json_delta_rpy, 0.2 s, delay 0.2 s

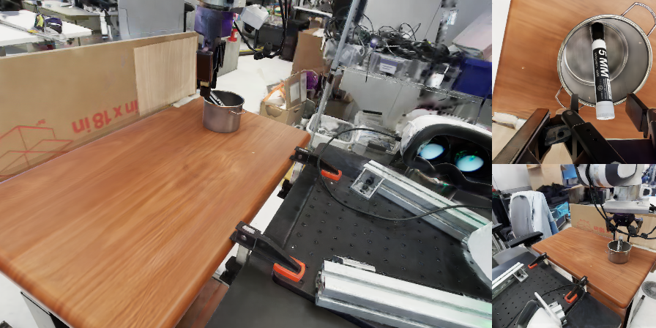R 599 -126 83, 0 1 -100, -35 94 1, 53. Camera 254 402 315, 32 -76 -56, -87 -47 15

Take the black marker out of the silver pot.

{}
